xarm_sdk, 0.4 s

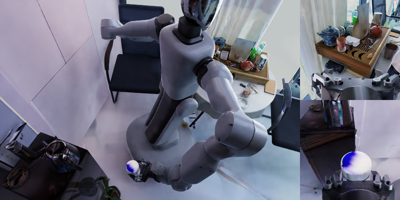R -445 -292 132, -52 59 -62, 75 66 0, 64. L 306 310 179, 80 -25 -55, -28 -96 2, 101. Camera -483 -580 1111, 26 52 -81, 90 -44 0
right.set_servo_cartesian([-444.6, -291.9, 131.9, -179.6, -51.6, 130.9])
right.set_gripper_position(537)
left.set_servo_cartesian([306.4, 310.2, 179.3, 177.4, -56.9, -14.0])
left.set_gripper_position(850)

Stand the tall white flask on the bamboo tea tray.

right.set_servo_cartesian([-388.7, -289.7, 99.6, -179.8, -51.5, 129.5])
right.set_gripper_position(190)
